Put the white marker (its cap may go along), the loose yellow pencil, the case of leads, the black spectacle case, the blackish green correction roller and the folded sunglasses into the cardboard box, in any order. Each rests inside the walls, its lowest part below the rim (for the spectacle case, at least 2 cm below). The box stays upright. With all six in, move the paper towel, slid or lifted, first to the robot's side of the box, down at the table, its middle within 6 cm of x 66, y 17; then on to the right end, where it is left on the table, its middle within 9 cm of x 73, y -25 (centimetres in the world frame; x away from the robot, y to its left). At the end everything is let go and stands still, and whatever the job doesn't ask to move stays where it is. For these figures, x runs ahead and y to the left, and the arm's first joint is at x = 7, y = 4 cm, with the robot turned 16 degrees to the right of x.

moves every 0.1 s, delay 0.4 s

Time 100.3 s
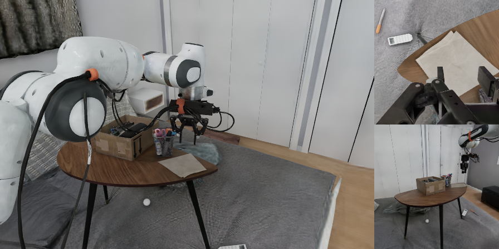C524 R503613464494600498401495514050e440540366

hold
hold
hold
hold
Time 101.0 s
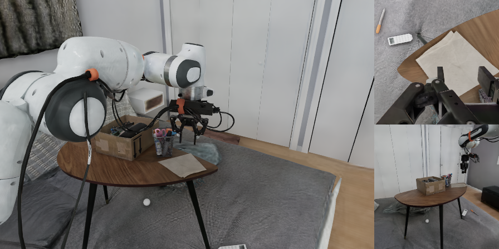C524 R503613464494600498401495514050e440540366

done
